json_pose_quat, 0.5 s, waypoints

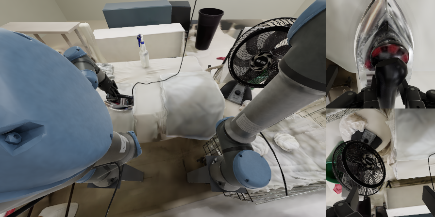R 261 -538 721, 47 3 -88, -3 100 2, 87. L 394 308 140, 12 -19 -97, 99 13 10, 31. Camera -49 3 660, 57 3 -82, 3 -100 -1
{"right": {"position": [0.261, -0.538, 0.721], "rotation": [0.245, -0.010, 0.969, 0.013], "gripper": 0.087}, "left": {"position": [0.394, 0.308, 0.140], "rotation": [0.109, 0.660, 0.742, -0.029], "gripper": 0.031}}

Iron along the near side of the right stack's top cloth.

{"right": {"gripper": 0.088}, "left": {"position": [0.392, 0.304, 0.138], "rotation": [0.110, 0.661, 0.742, -0.030], "gripper": 0.000}}
